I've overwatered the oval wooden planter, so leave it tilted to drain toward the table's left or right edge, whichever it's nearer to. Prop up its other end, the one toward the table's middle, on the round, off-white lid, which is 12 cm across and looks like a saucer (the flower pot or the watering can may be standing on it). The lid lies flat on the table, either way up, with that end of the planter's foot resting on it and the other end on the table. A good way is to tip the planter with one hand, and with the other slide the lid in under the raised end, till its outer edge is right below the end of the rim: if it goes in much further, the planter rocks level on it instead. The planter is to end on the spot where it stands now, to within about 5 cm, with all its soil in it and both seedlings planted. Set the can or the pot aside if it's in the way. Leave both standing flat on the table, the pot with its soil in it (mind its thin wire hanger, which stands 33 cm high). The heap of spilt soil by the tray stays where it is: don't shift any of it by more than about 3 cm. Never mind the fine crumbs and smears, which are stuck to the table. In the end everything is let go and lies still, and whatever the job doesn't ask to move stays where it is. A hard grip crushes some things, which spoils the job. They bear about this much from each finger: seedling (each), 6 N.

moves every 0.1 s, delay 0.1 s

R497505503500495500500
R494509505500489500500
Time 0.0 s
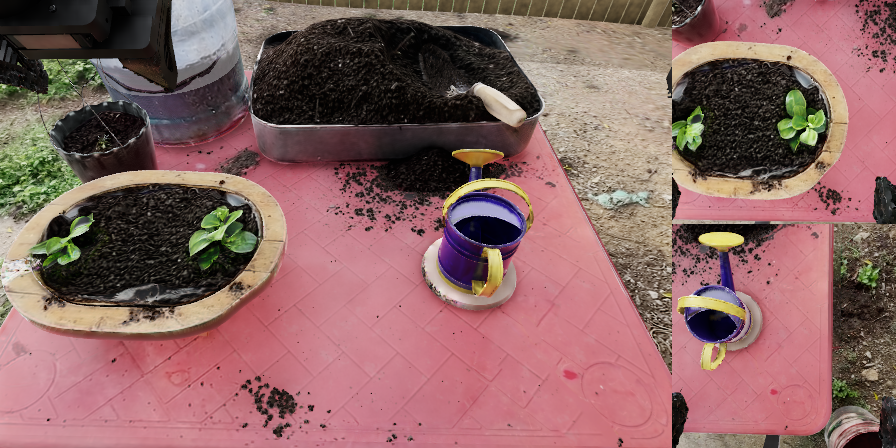C547 R571539316501587550600502495094 L460538321502588548600499498094

R489516509500482500493
R484519513501476500493
R481520516502471501491
R481520518502470501494
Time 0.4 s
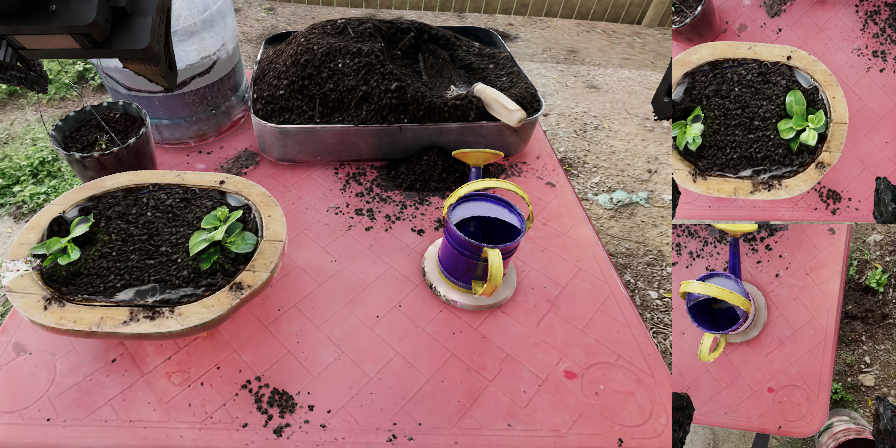C547 R569544317495588547600501509087 L460538321502588548600499498094

R480520518502468501492
R479520518503468501495
R478521517503468502492
R476521516503467502494
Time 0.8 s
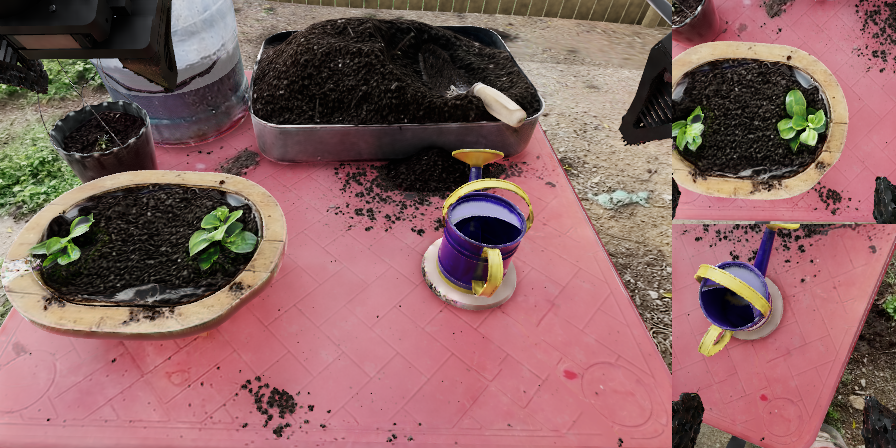C547 R566551321483589543594500535077 L460538321502588548600499498094

R475521516502467502492
R475521515502467502495
R475521513502467503493
R476521512502467503495
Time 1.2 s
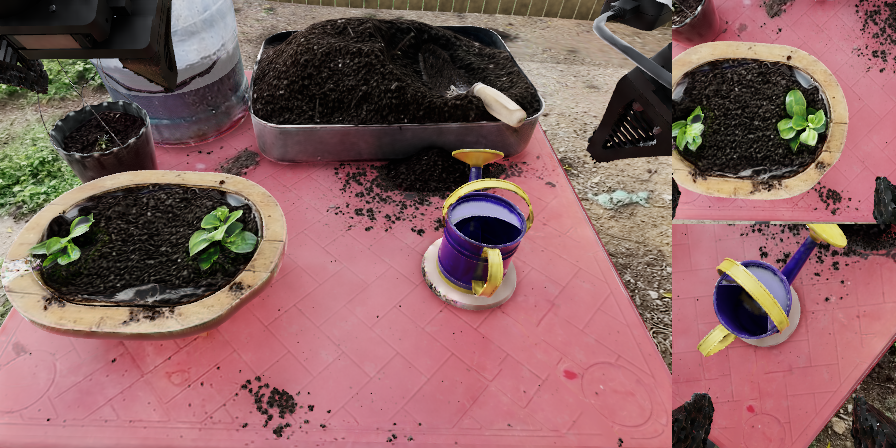C547 R562557326472589536580500560068 L460538321502588548600499498094

R475521511502467503492
R475521511501467504494
R475520511502468504492
R476516511502469504495
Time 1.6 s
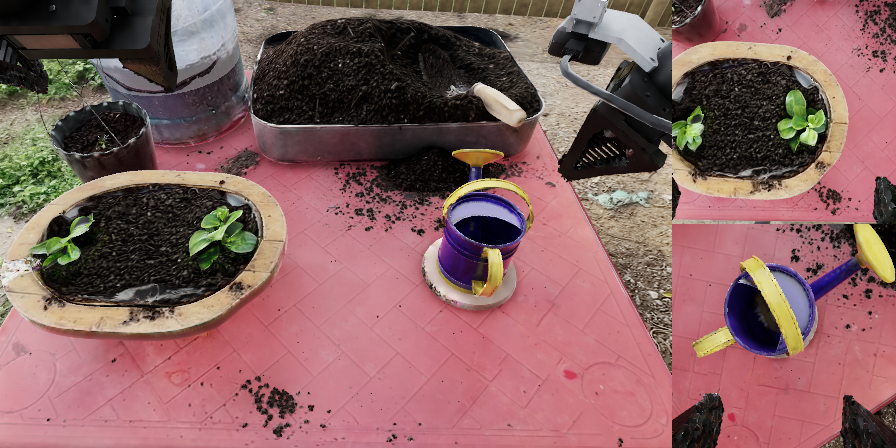C547 R557566329463590525559502581058 L460538321502588548600499498094

R480507508503476504500
R482503507503479504495
R483502505503481504495
R483504504501482504500
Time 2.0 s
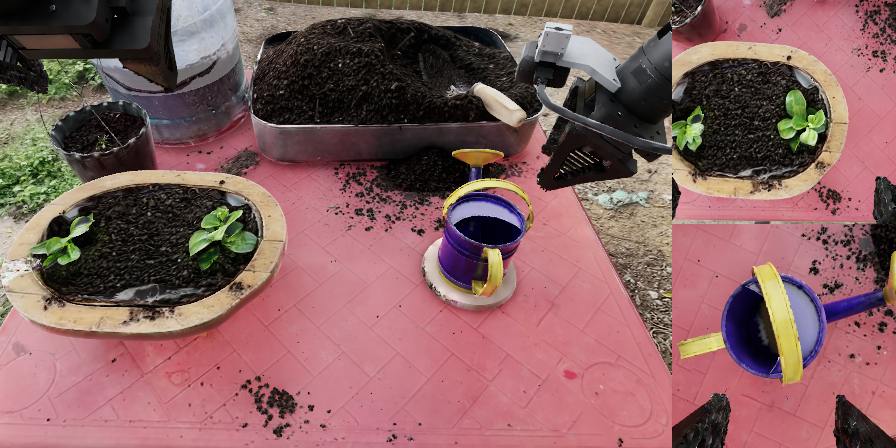C547 R555571333459590517539500592052 L460538321502588548600499498094

R483504502500484505500
R485501500499488505500
R486500498498489505500
R486500498498489505500
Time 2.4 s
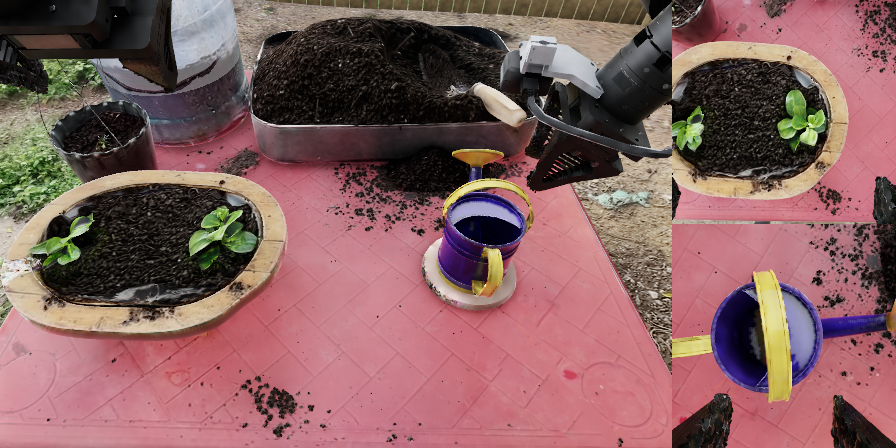C547 R553574336458590514527498596050 L460538321502588548600499498094

R485502497497489505500
R484504495496489505500
R485501493495491505500
R487499492495493505500
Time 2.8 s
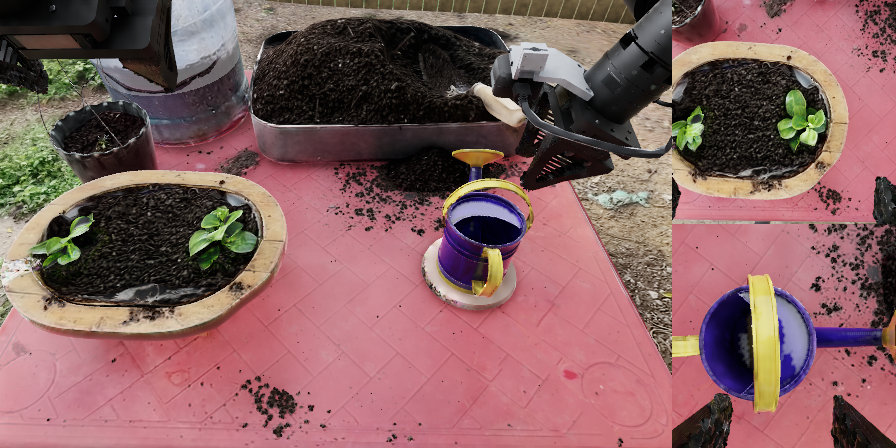C547 R552575338458590512519496598050 L460538321502588548600499498094

R489497491495496506500
R489496489495497506500
R489497489495497506500
R489497489494497505500
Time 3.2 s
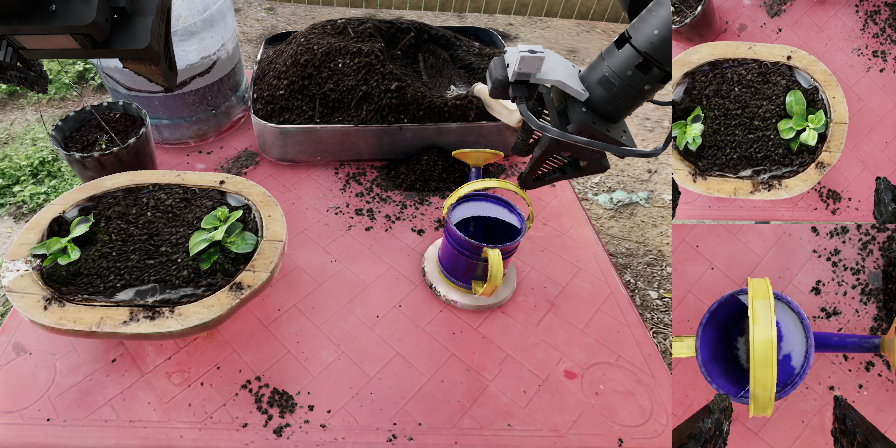C547 R551576338457590511517496599050 L460538321502588548600499498094

R491497490495498505500
R493498492496499503500
R496499494497500502500
R498500497
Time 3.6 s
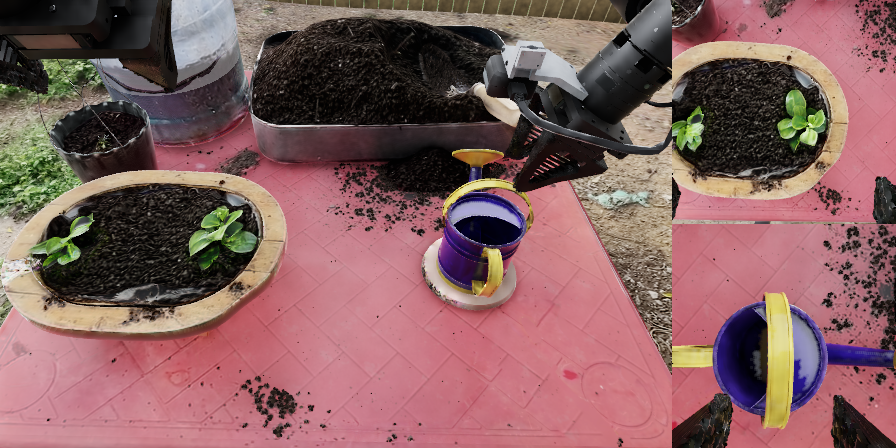C547 R549575336453588507515500599050 L460538321502588548600499498094

hold
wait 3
R496510502
R492520504
R488529505
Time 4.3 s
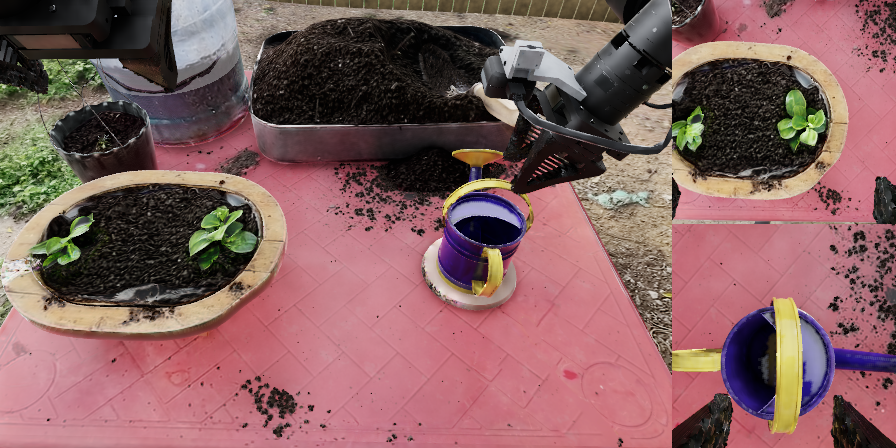C547 R548575335453588505514501599050 L460538321502588548600499498094

R488532507
R493524509
R498515510503502500500
R502509510503502500500
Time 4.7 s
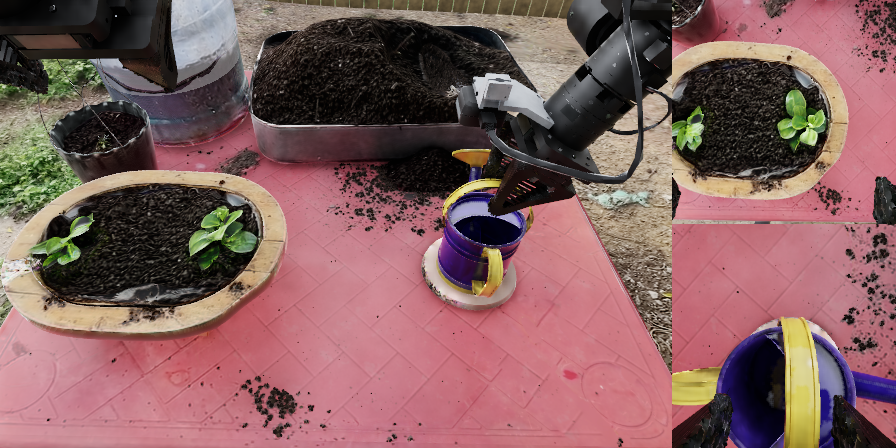C547 R544582335452588503512503599050 L460538321502588548600499498094

R503506507502502500500
R504504506
R504502505
R505501505502502500500
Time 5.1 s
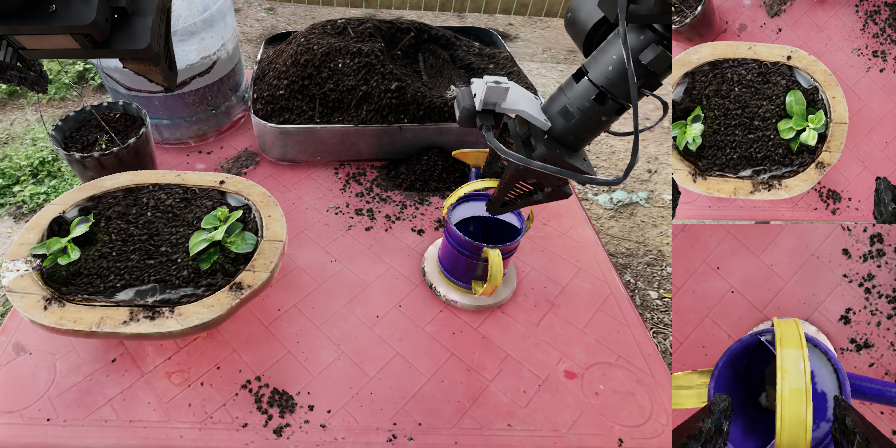C547 R544583336452588503512503599050 L460538321502588548600499498094

R504501505502502500460
R504501505502502500460
R503501505502502500470
R504501505502502499485
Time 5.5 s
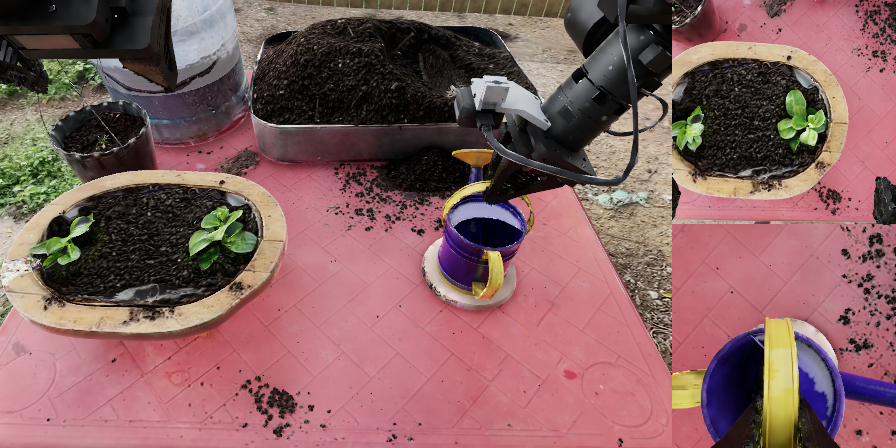C547 R544583336452588503512503599016 L460538321502588548600499498094

R504501504502502499486
R503501504502502499486
R503495504
R502490504
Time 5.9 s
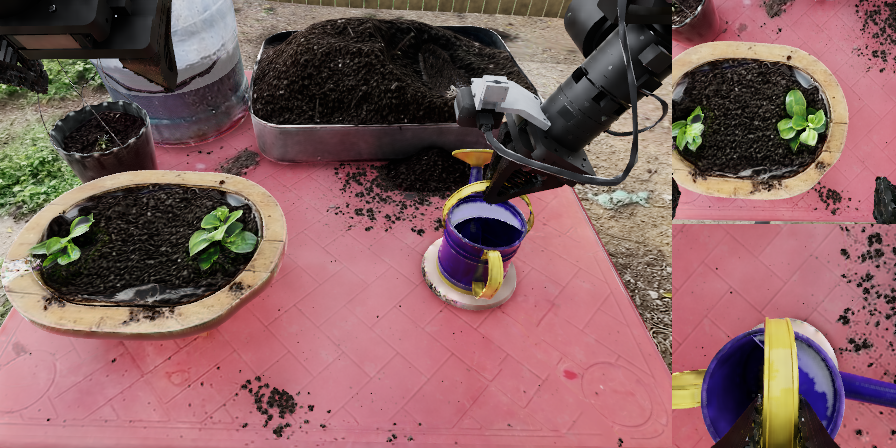C547 R544583336452588504513503599015 L460538321502588548600499498094

R502482503
R502474503
R502477501
R502486496
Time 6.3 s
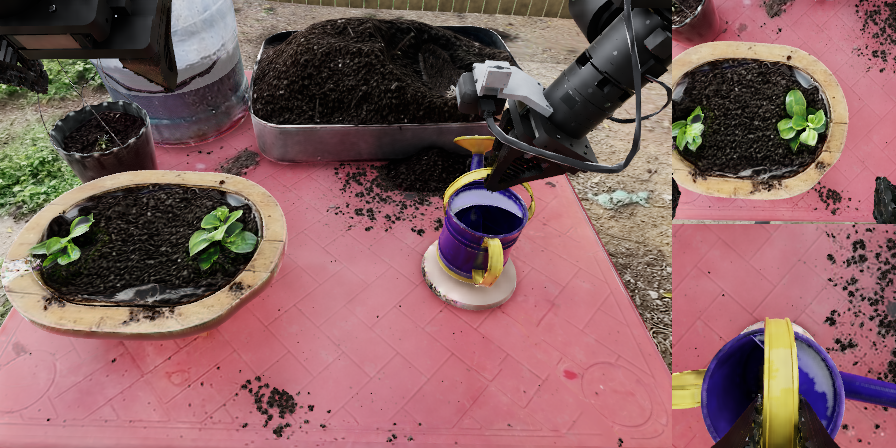C547 R544579338453588507513499599015 L460538321502588548600499498094

R502493493
R502495493
R502495495
R502495496
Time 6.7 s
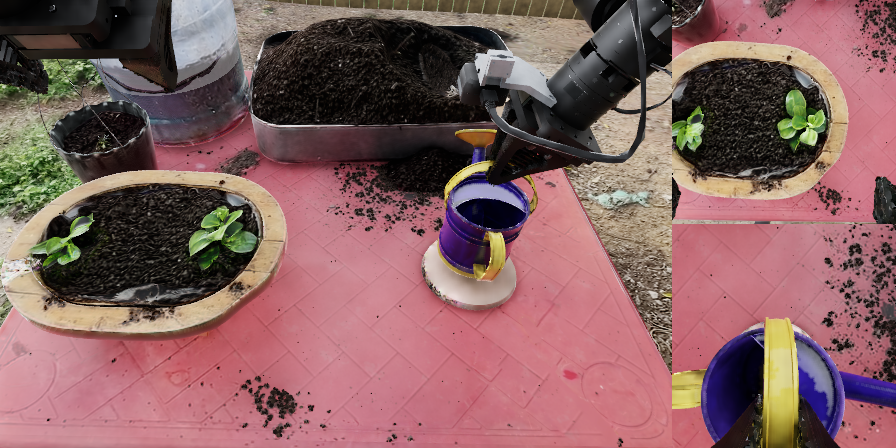C547 R544577338452588506513500599015 L460538321502588548600499498094

R502495497
R502496498
R502498499
R502499499
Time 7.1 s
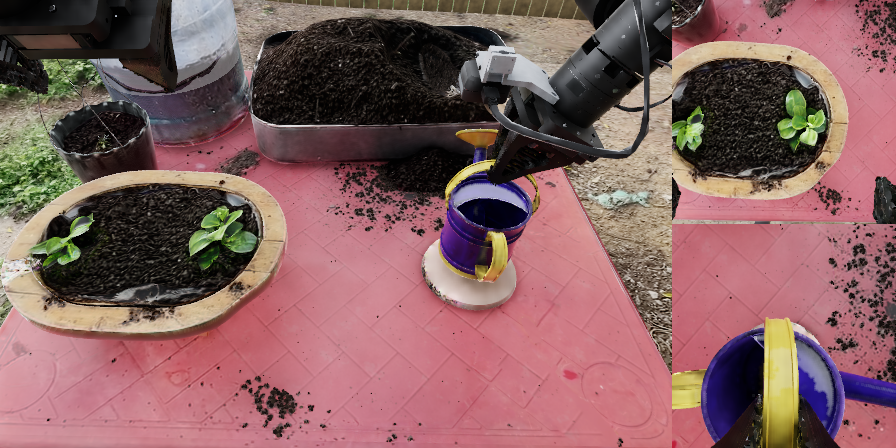C547 R544576337453588505513501599015 L460538321502588548600499498094

hold
hold
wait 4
R506498502501505501490 L502505497500501500500
R512498503501510501490 L504511494499502500500
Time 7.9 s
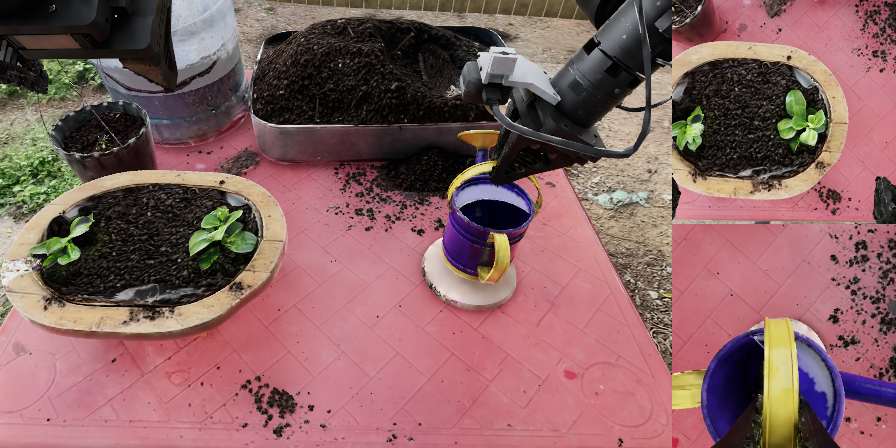C547 R544577337453588505514502599015 L460538321502588547600499498094

R520497505501517500490 L505517490499504500494
R525497506502521500490 L508515488501505500494
R527497507503524500490 L510515486503506499493
R528498509503526500490 L512517485504507499500
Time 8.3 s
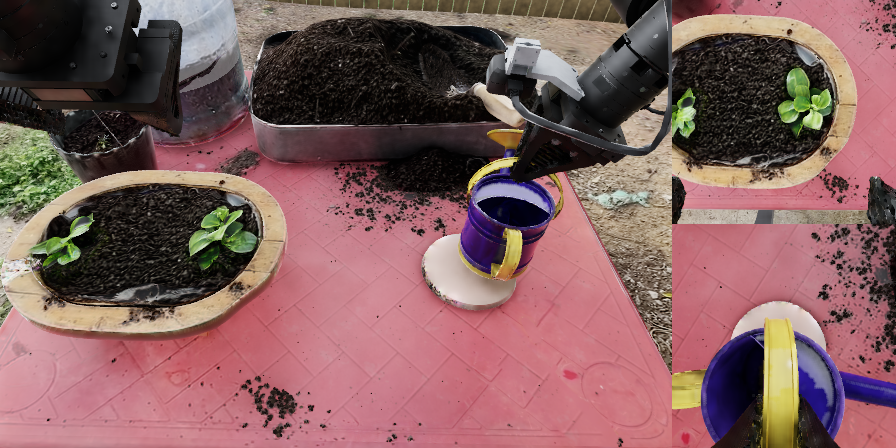C547 R551576337454588511531504595015 L461546317501591542600501495088

R528500513503526499490 L512520486503507499493
R527501516503526499490 L512521487503507499495
R525503525504527499490 L512521490503507498493
R524504532504527499490 L513522491503507498495
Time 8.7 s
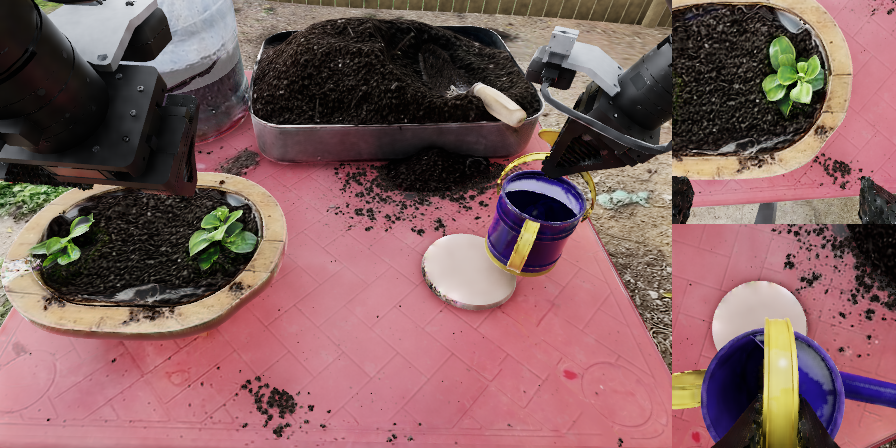C547 R560575338459589521555505584015 L464555311504592540599501487079

R522504539505528498490 L514521495503508498492
R522506544504528498490 L516521499502510498494
R524508549504528498490 L517522505501511499490
R525509553504528498490 L518522509501513499492
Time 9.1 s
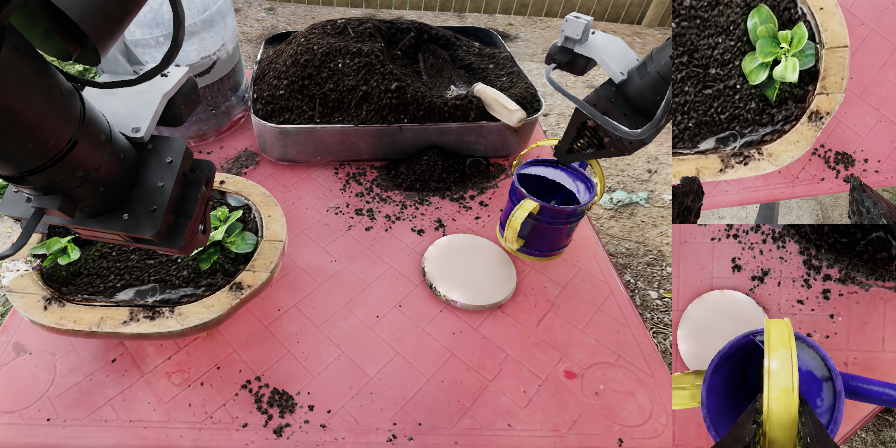C547 R565576345467589531575505566015 L466565308505593537598502481069

R523512548505524498490 L520524514500514498488
R520513542506520497490 L521527517499515499492
R514517532506513497490 L521529518498516499489
R511521527506508497490 L521528518499516499492
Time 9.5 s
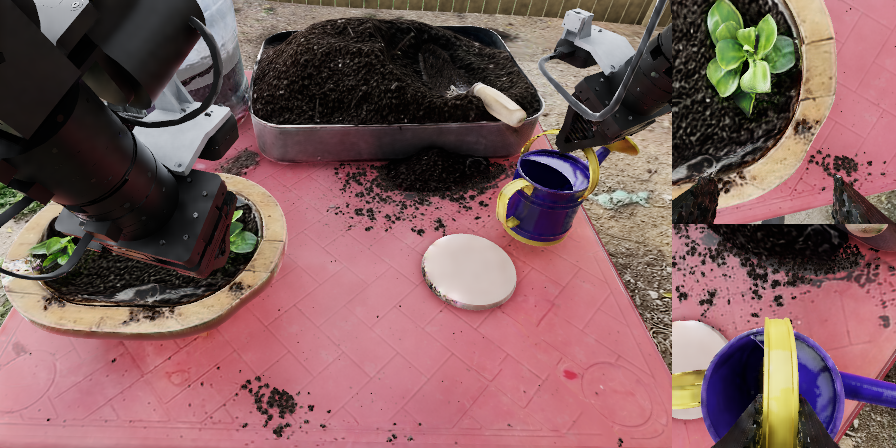C547 R570579354475590536588506548015 L470574310508594534595502470055

R508523522506504497490 L520525517499515498490
R505527517505502498490 L518523517499514498494
R506523515504501498490 L516520515500512498493
R506517515504501498490 L514518513500511498495
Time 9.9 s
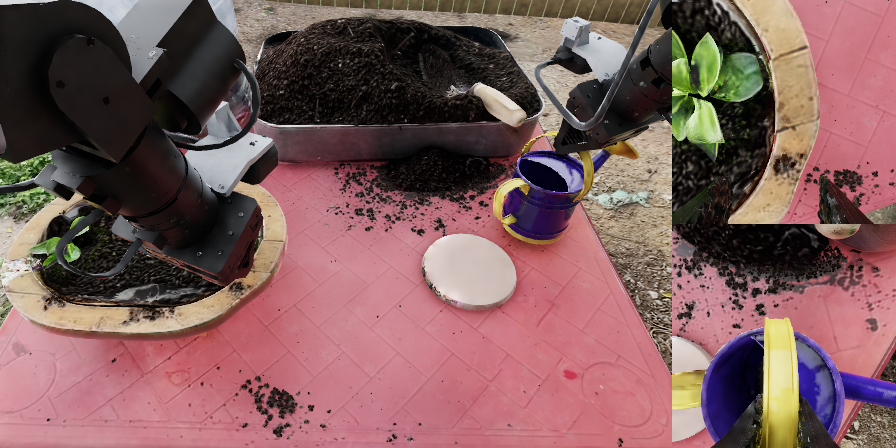C547 R571583357477589539590504543015 L475583314512595529590502457043

R507511517504501498490 L509511509500507498500
R508509516504501498490 L507505506500505498500
R507509515504500498537 L504502504500503498500
R507506515505500497537 L503502502
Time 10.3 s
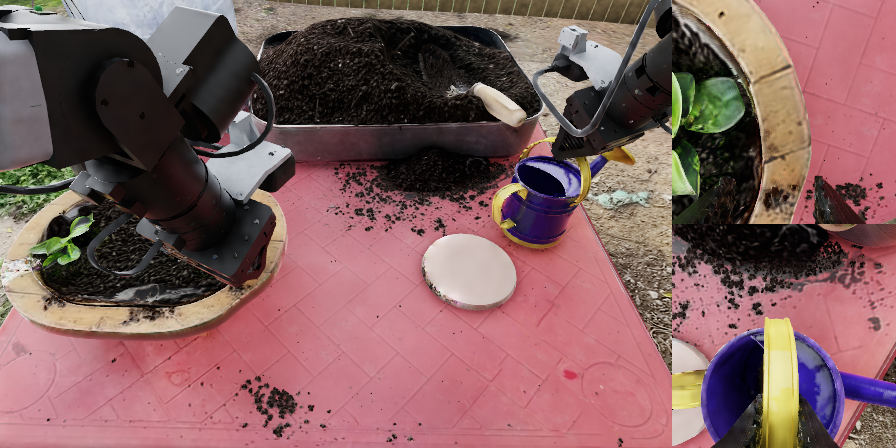C547 R572585357477589539590505543020 L477586316514595528588501452039

R505505515505500497527 L502502502
R505505514504500498500 L502502502
R505506513504500498500 L501502501
R505506513504500498500
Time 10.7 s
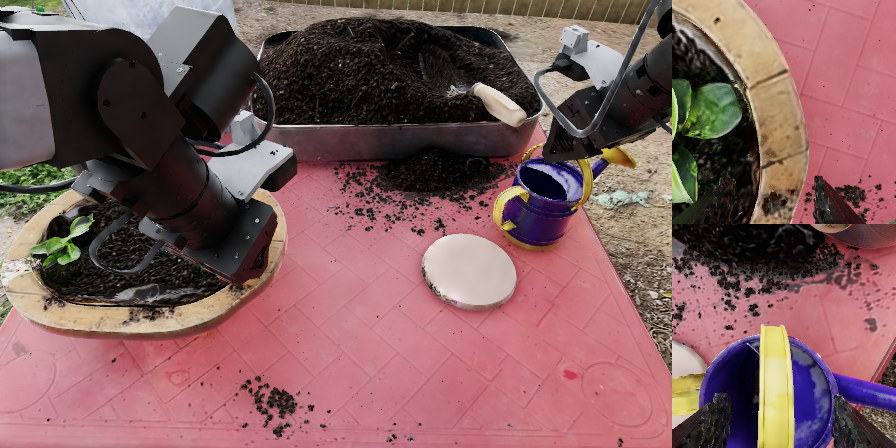C547 R572585358477589540590504543051 L478586317515595528587501451039

R506498508503500498500
R507489501
R508479494
R508476489
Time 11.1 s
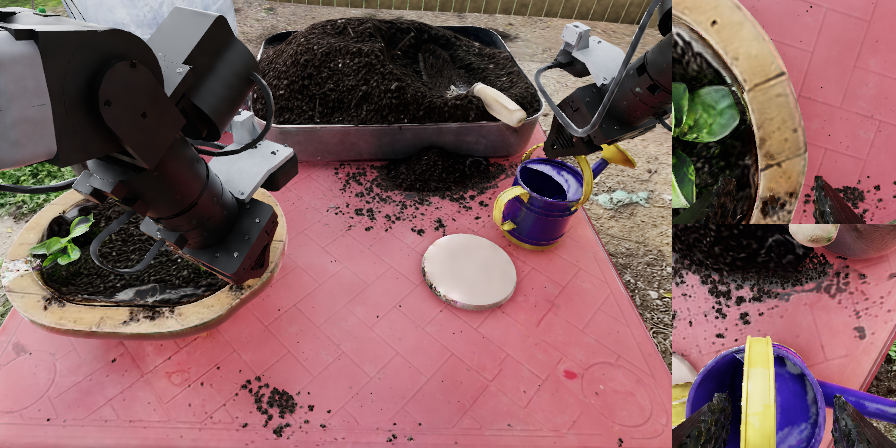C547 R574584361478588543591502542051 L478586317516595527587500450039

R505476484
R502476482
R499477485
R499477485
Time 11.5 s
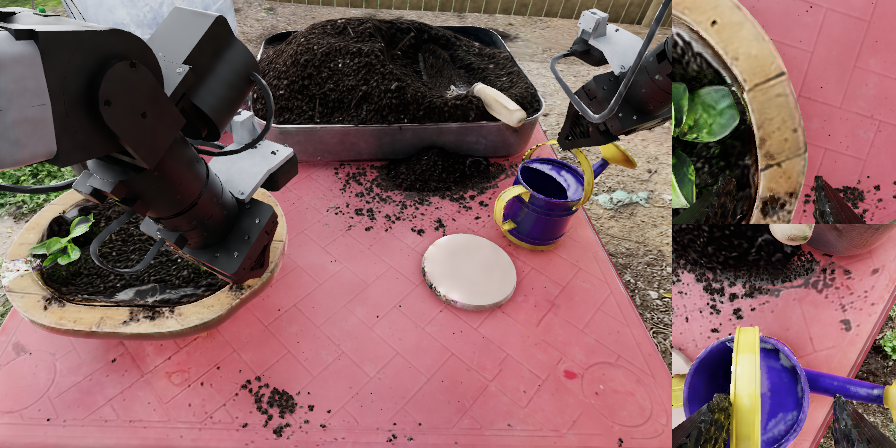C547 R576581359479588542591502541051 L478586317516595527587500450039

R499478486
R499478486
R499477486
R499476486
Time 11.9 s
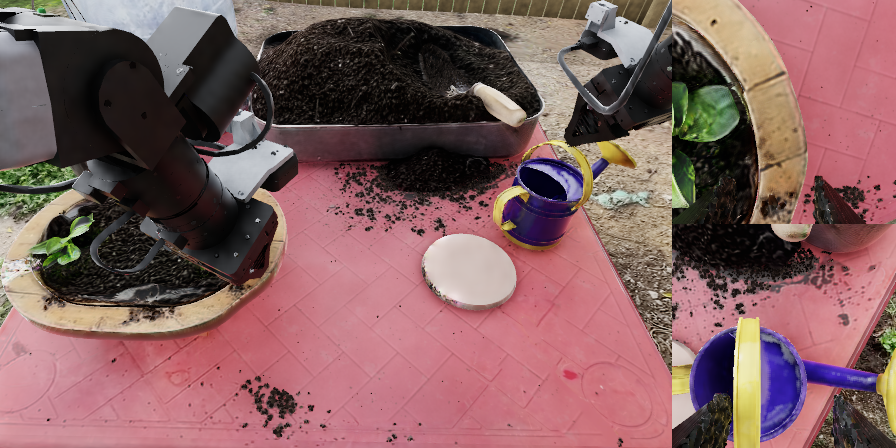C547 R577578358479588542591502541051 L478586317516595527587500450039

R498477486
R498479487
R497483489
R496485490
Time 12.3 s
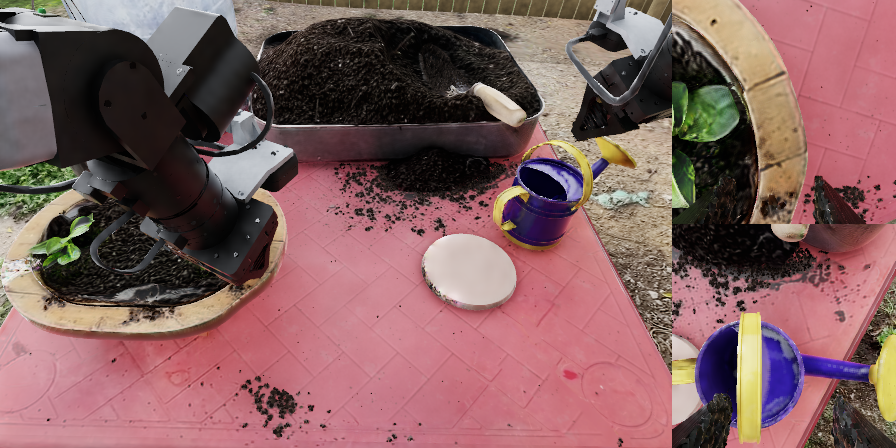C547 R578576357479589542591502541051 L478586317516595527587500450039

R496486490
R496486491
R496486491
R496487492
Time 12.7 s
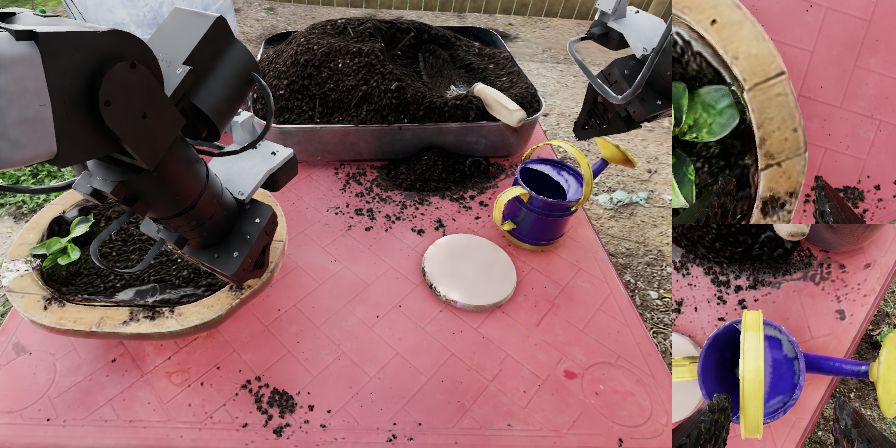C547 R577575356479589542591502541051 L478586317516595527587500450039

R497491495
R498497498
hold
R499502500
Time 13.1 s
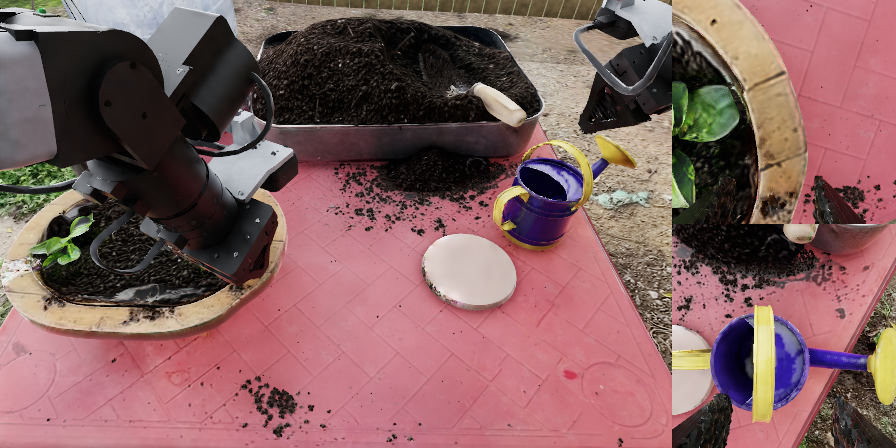C547 R577571354480588542591501542051 L478586317516595527587500450039

R499502500
R499502501
R499502501
R500502501
R500502501
R500502501
R500502501
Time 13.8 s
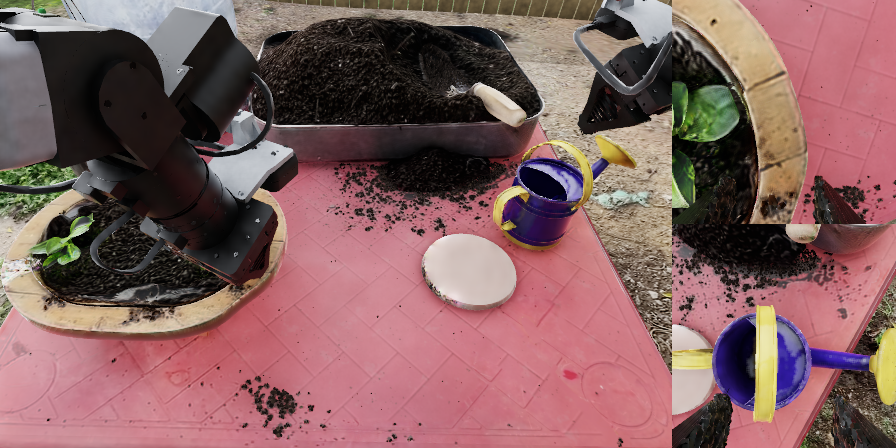C547 R577571354479588542590501543051 L478586317516595527587500450039

R500502501
R501502501
R500502501
R500502501
R500502500
R500502500
R500502500
R497505489502497501500 L502509502
R493509478504493503500 L505518505
R490512466506489505506 L507522507
R488506464511487505506 L508519509
R488499473513487504500 L509512510504500499500
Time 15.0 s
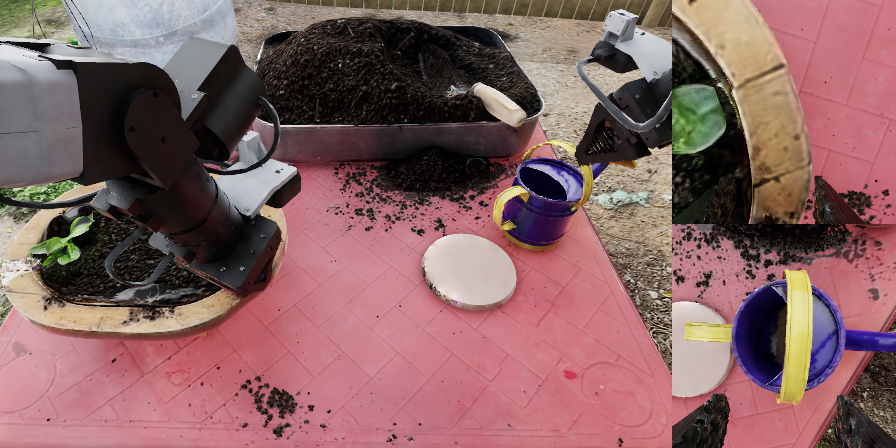C547 R575578345472588539588507547055 L478592317515596524587500450039

R487505476514485504505 L508505509504500499500
R487513477514484505505 L506501507503500499500
R488517478512485504500 L506500505
R489520480513485504505 L505498503
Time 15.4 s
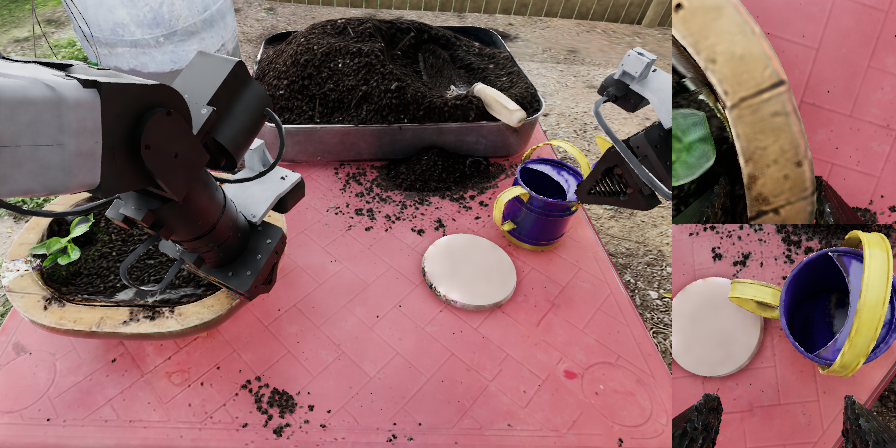C547 R572582335462583542582508557060 L479595318515595526587499450039

R489521484515484504500 L504497503
R490522484514485505500 L504497502
R489524483514485505500 L504497502
R488525483515484505500 L504496502
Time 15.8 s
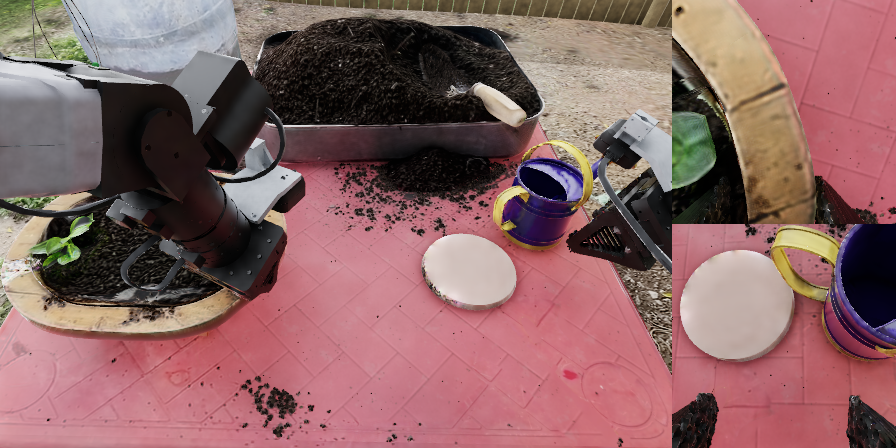C547 R570591328452577542574509567065 L479595319515595526587499450039

R488524484513485505500 L504496502
R488524487512486504506 L504496502502500499495
R487526490510488504506 L504496502502500499495
R485526493507491504500 L503496502502500499493
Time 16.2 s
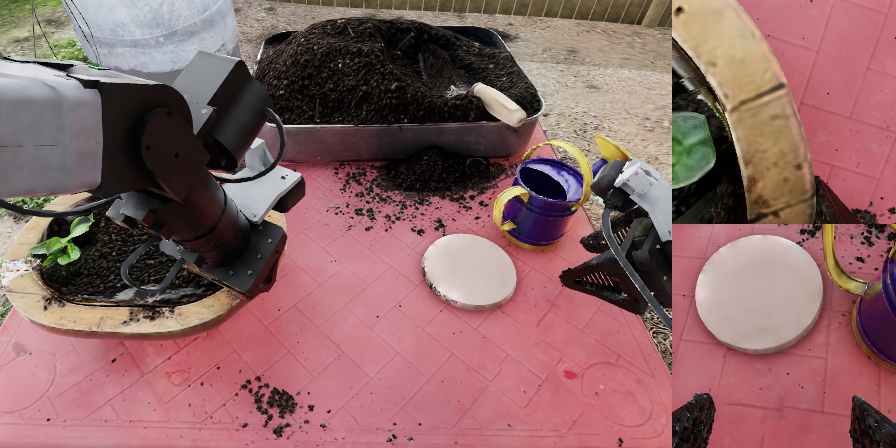C547 R568599323444571544565504576069 L479595319515595526587499450036

R486522498505494503500 L503497502502500500493
R487518503504496502500 L502497502501500500493
R486517505503497502500 L501497502501500500493
R484518504501498502500 L499494502501500498495
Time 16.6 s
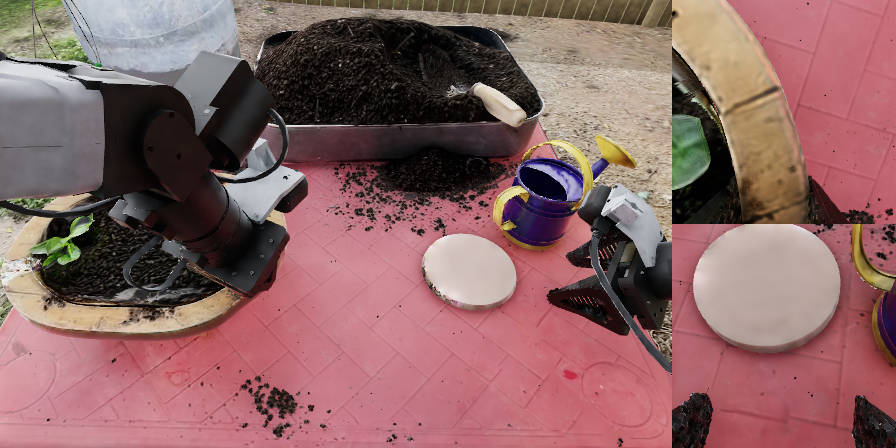C547 R566605323442568545561500579070 L480595319516595526587499450030

R482519503500498503500 L498491502501500496495
R483519503499500503500 L496485502501500493506
R484518503499500503500 L494480502501500491500
R487514501498500503500 L494480502501500491500
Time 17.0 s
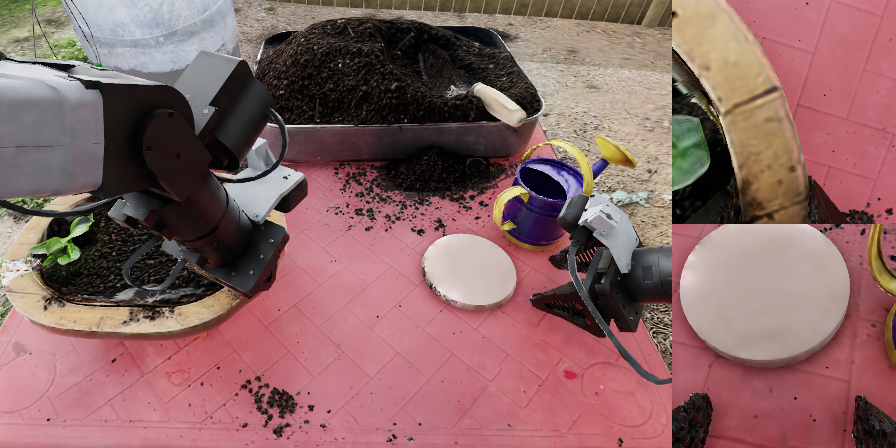C547 R563610325441567544559499580070 L480594319517595526586498450030

R489511499498500503500 L493477502501499490500
R490510498498500503500 L492477503501499490500
R489510497498500503500 L492477503501498490500
R488510495497500503500 L492476504501498490500
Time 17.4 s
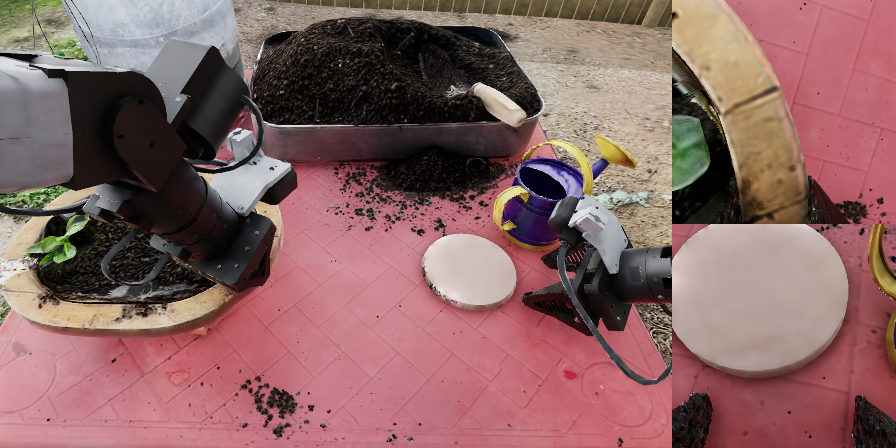C547 R563612327441567546560498580070 L479592318523594525586492449030

R488509494497500503500 L493480503501498492500
R489508494497500503500 L493479503501498492500
R490507493497500503500 L492479503501498492500
R491507493496499503500 L492478503501498492500
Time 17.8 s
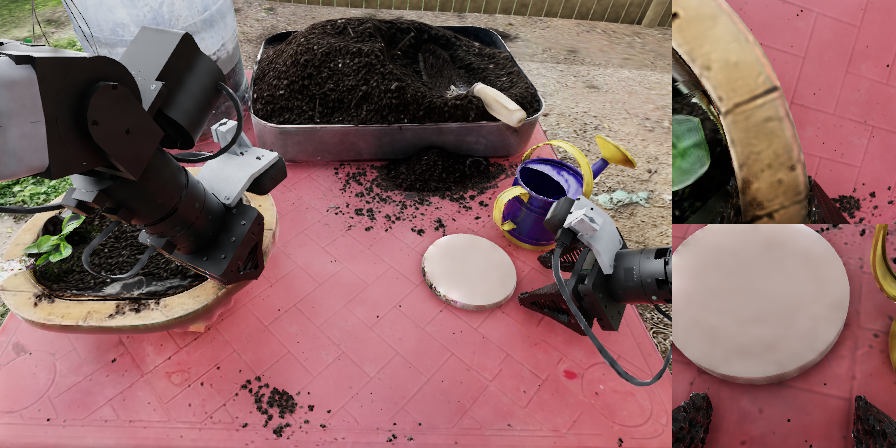C547 R562612328441567546560498580070 L477590318528593524585488449030

R490507492496499503500 L493481503501498493500
R490507492496499503500 L494484503501498494500
R492506493497499502500 L495485503501498495500
R495504495 L496486503502498496500
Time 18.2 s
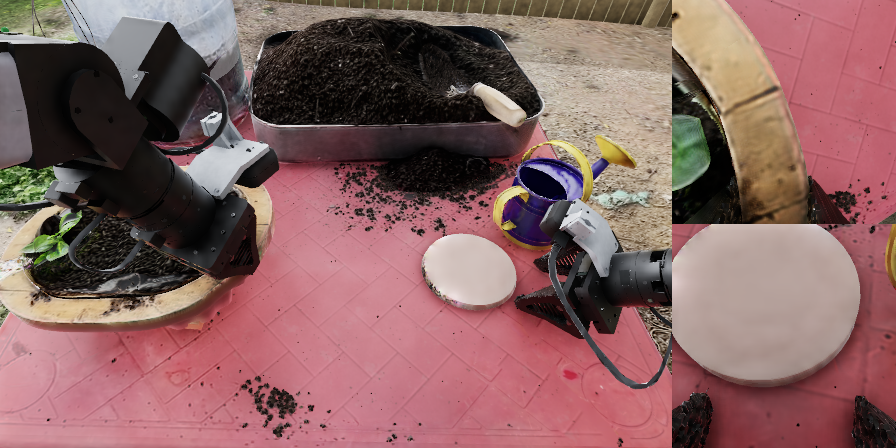C547 R560613327440567544560500580070 L477588319531592524585485449030

R498501498 L496486503502497496500
L496486503502497496500
L496487503502498496500
L497489502501498498500
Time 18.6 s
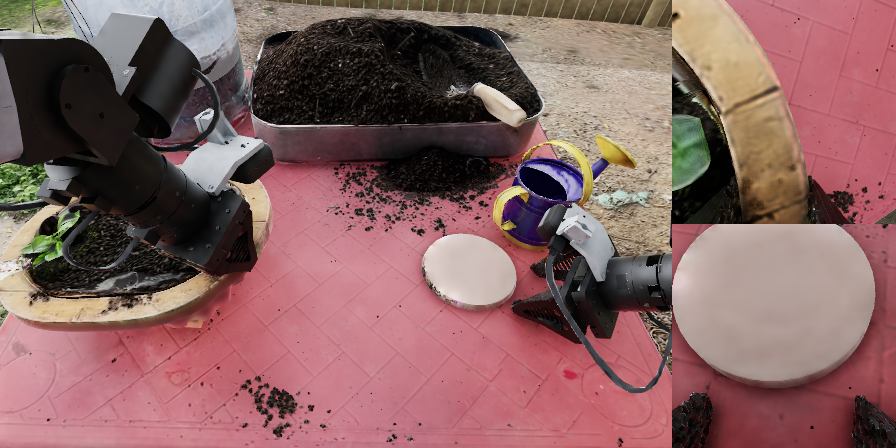C547 R560614326440567543559501580070 L476587319533591524585483450030

L499492501
L500494500
L500495500
L500496500
